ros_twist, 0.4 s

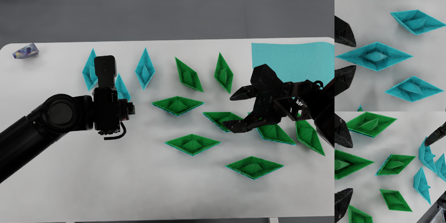R 506 -161 84, 23 62 -75, 94 -35 0, 74. L 517 150 55, 41 5 -91, 10 -99 0, 36. Camera 152 1 857, 42 1 -91, 1 -100 0

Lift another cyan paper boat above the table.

right_twist: {linear: {x: 0.210, y: 0.145, z: 0.039}, angular: {x: 0.01, y: 0.02, z: -1.04}}
right_gripper: {position: 0.067}
left_twist: {linear: {x: 0.002, y: -0.001, z: -0.029}, angular: {x: 0.00, y: 0.00, z: -0.01}}
left_gripper: {position: 0.028}
